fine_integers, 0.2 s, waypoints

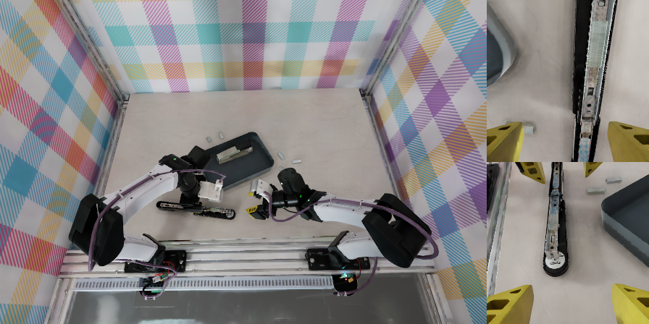R 176 -16 84, 11 87 -49, 99 -16 -6, 54. L 197 163 76, 4 -10 -99, -99 9 -5, 60. Camera -164 2 951, 50 0 -87, -1 -100 -1
17577,-1599,8383,-17287,-14220,-9573,5403,19707,16344,7647,20845,-22899,1579,5951

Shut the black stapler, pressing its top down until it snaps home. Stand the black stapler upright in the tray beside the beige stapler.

15370,1160,8234,-16512,-14389,-10291,5494,18802,24343,6945,20506,-23509,174,6000
